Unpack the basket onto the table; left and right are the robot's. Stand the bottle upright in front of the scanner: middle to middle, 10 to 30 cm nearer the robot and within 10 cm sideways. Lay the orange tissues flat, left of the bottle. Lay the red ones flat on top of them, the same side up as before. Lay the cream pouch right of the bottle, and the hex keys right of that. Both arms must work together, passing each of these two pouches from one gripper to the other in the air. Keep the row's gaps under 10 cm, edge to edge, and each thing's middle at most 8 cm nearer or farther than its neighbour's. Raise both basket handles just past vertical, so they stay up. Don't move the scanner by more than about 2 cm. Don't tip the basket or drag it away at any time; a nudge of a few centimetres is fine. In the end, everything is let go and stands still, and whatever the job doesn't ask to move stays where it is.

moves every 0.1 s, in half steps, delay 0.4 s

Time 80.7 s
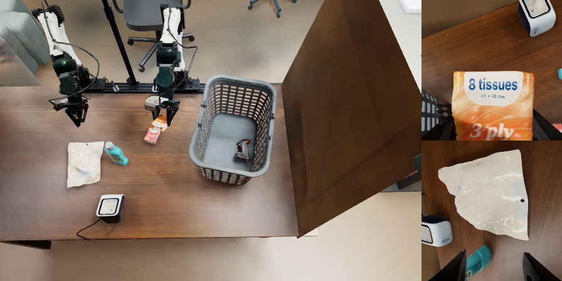C563 R359765406500574433500567574045 L457730385482567428407511534054

L478582484514490492500
L482580486514490492500
L480580480512490490500
L472598478514490490500
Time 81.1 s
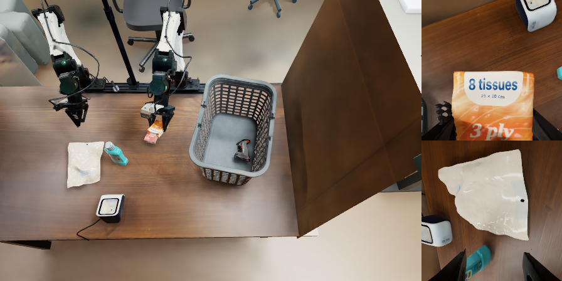C563 R359765406500574433500567574045 L452739383483569430406510532054

L482584486514492490500
L484582488514490490500
L480582484512490490500
L472598482514490488500
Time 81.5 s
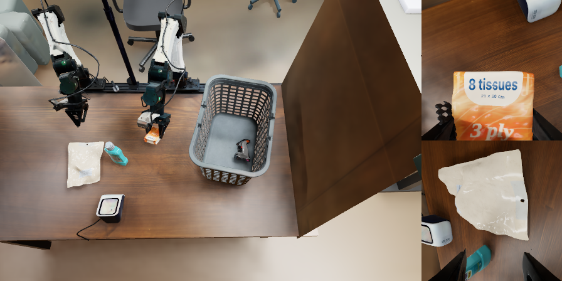C563 R359765406500574433500567574045 L447749381486573433405510531054

L482586492514492488500
L486582492514492488500
L484582486514492488500
L476596482516492488500
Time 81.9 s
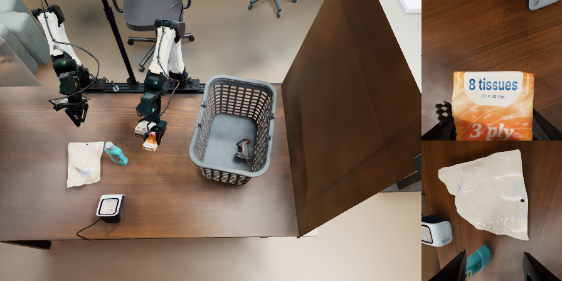C563 R359765406500574433500567574045 L444758379488576436405509529054

L482570484510494490500
L482554478504494492500
L484546474500494492500
L482556476502494490500
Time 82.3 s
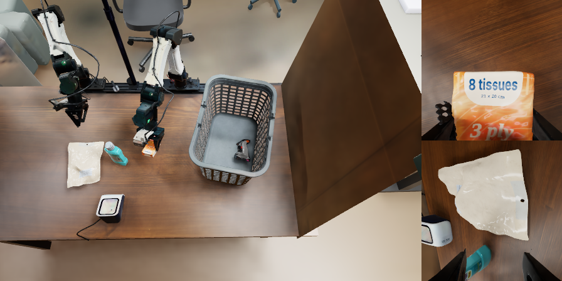C563 R359765406500574433500567574045 L441770377492581442404509527054

L486548482502496490500
L490536482500496492500
L492528480498498492500
L492530482498498492500
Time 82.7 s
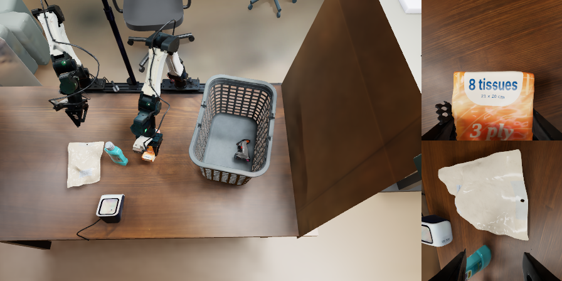C563 R359765406500574433500567574045 L438783377494585448404509526054

L492528484498498492500
L492524486496498492500
L494524488496500492500
L496528492498500492500
